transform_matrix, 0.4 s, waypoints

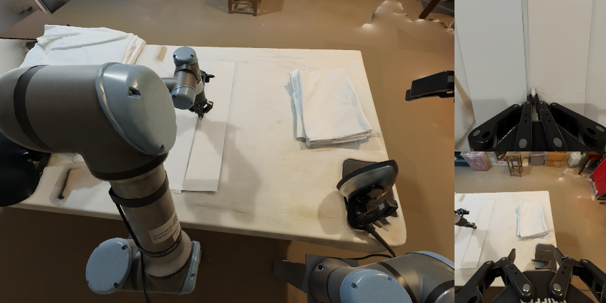R 377 -353 436, 48 2 -88, 1 -100 -2, 87. L 599 215 15, 0 -1 -100, -3 -100 1, 9. Camera 62 2 769, 43 9 -90, 11 -99 -4
right matrix: 0.876 0.011 0.482 0.377 0.001 -1.000 0.020 -0.353 0.482 -0.017 -0.876 0.436; gripper: 0.087
left matrix: 0.999 -0.033 0.003 0.599 -0.033 -0.999 -0.007 0.215 0.003 0.007 -1.000 0.015; gripper: 0.009

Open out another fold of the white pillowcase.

left matrix: 0.999 -0.033 0.002 0.599 -0.033 -0.999 -0.007 0.191 0.002 0.007 -1.000 0.091; gripper: 0.000
